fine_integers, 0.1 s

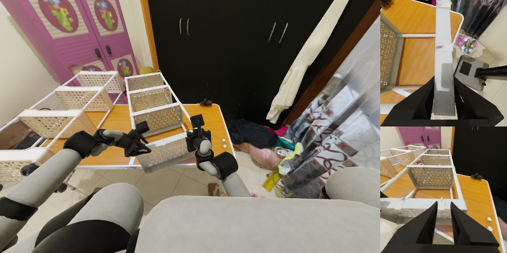R 455 67 239, 86 39 -33, 42 -91 0, 27. L 402 258 188, 26 -58 -77, -91 -41 0, 35. Base. Camera 66 60 657, 71 2 -70, 2 -100 0
45492,6692,23917,-23267,-5033,-16421,2718,40208,25768,18824,22245,-14361,8017,3487,0,0,0

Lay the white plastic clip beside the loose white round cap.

45459,6672,23795,-23394,-4914,-16455,2764,40208,25783,18824,22249,-14358,8017,2234,-4,9,-1
